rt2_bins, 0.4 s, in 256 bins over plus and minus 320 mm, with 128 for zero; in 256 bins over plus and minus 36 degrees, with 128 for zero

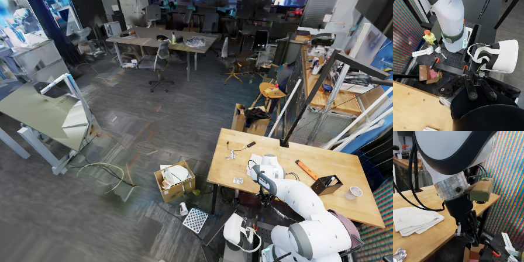R 206 140 117, -50 -17 -85, -33 95 0, 10. Camera -365 410 1286, 66 22 -72, 32 -95 0

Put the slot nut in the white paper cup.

0 183 114 142 140 103 54 254
